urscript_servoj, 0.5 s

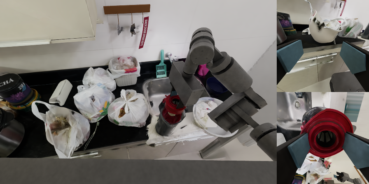R joints 165 -101 38 77 62 -124 -31, 411 -172 555, 0 0 -100, -97 -25 0, 58. L joints -27 -81 107 -74 -9 -75 12, 93 426 314, 99 -14 -10, -14 -99 1, 72. Torso joints 206. Base. Camera 70 -1 1014, 64 -1 -77, 1 -100 1
servoj([2.8782, -1.7547, 0.6705, 1.3424, 1.0755, -2.1704, -0.5459]) # right
rq_move(74) # right
servoj([-0.4756, -1.4097, 1.8661, -1.2897, -0.1625, -1.3026, 0.2144]) # left
rq_move(30) # left
set_torso([0.206])
set_base([0.000, 0.000, 0.0000])

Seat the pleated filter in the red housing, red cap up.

servoj([2.7560, -1.7195, 0.6609, 1.2750, 0.9287, -2.0666, -0.8096]) # right
rq_move(110) # right
servoj([-0.4405, -1.4131, 1.6793, -1.6197, -0.3236, -0.9147, 0.1763]) # left
set_base([0.000, 0.000, 0.0004])
